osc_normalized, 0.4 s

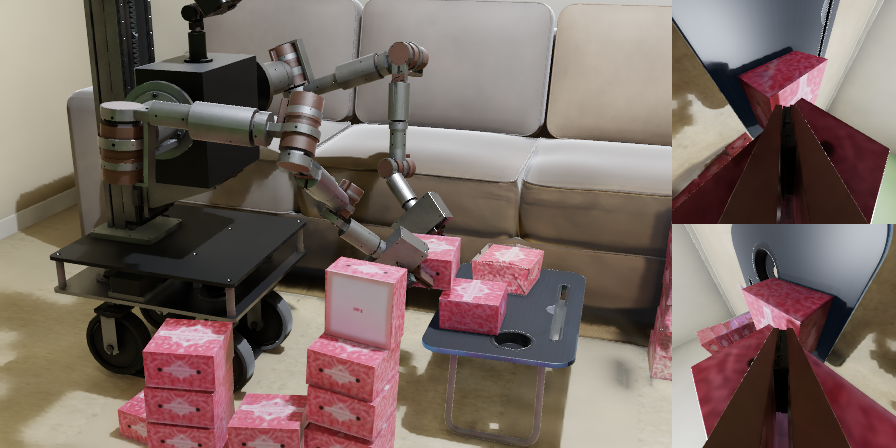R 562 -60 376, 68 41 -60, -67 3 -74, 0. L 557 119 377, 66 -44 -61, 67 -2 74, 0. Camera 944 -1739 1142, -32 88 -34, 94 34 0

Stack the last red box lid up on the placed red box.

[0.151, -0.004, 0.007, 0.000, 0.000, 0.000, 1.00, 0.146, -0.004, 0.001, 0.000, 0.000, 0.000, 1.00]
